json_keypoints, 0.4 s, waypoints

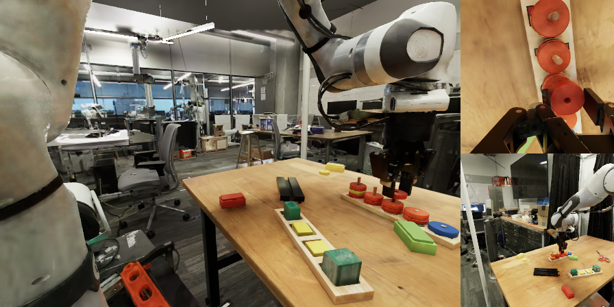R 585 -239 59, 1 0 -100, 87 -50 1, 36. Camera 63 -300 237, 63 75 -21, 76 -65 -3
{"arm": {"points": [584.1, -239.6, 179.2, 560.6, -225.3, 59.1, 609.2, -253.5, 59.4]}}

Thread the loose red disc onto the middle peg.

{"arm": {"points": [581.4, -237.2, 177.7, 573.4, -231.9, 57.6, 590.7, -242.0, 57.7]}}
